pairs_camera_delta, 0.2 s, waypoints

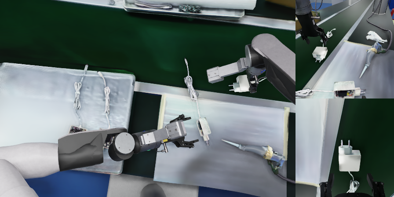R 355 -71 931, 26 17 95, -10 -97 20, 70. L 143 105 888, 84 -12 54, 26 94 -21, 70. Camera 981, 0 -21 -98

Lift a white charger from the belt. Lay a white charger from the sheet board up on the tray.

R: position x=+5 y=+7 z=+24 rotation rx=-0.4 ry=+0.1 rz=+0.0 grip=+1 | L: position x=+19 y=-3 z=+14 rotation rx=+0.0 ry=+0.0 rz=+0.0 grip=+1
